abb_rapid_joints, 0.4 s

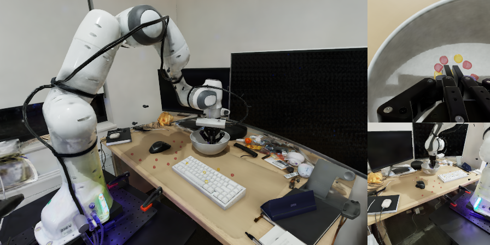R joints -15 31 0 -115 0 146 -32, 585 -150 43, -1 2 -100, -27 96 2, 9. Camera -217 -560 503, 76 56 -34, 58 -81 -4
MoveAbsJ [-14.9,31.3,0.4,-114.5,0.1,145.5,-31.8], vmax, fine, tool0;
g_MoveTo 8.5;

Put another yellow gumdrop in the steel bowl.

MoveAbsJ [-13.9,31.1,-0.2,-115.2,-1.1,147.2,-29.4], vmax, fine, tool0;
g_MoveTo 0.3;
